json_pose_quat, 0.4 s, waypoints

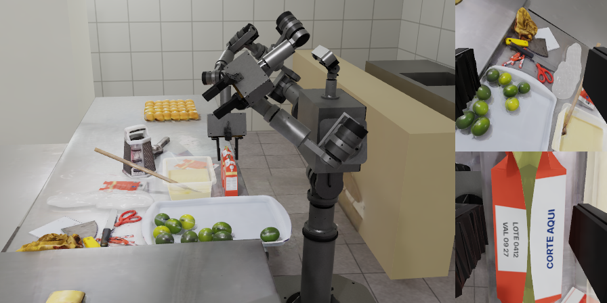R 328 27 112, -1 26 -97, 100 1 0, 56. L 409 428 420, 80 1 -60, 30 -87 39, 72. Camera 514 1774 774, -10 -93 -34, -99 11 0
{"right": {"position": [0.328, 0.027, 0.112], "rotation": [0.093, -0.699, -0.703, -0.090], "gripper": 0.056}, "left": {"position": [0.409, 0.428, 0.420], "rotation": [0.111, 0.864, 0.229, 0.435], "gripper": 0.072}}

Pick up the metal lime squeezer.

{"right": {"position": [0.328, 0.027, 0.147]}, "left": {"position": [0.409, 0.427, 0.422], "rotation": [0.111, 0.864, 0.228, 0.435]}}
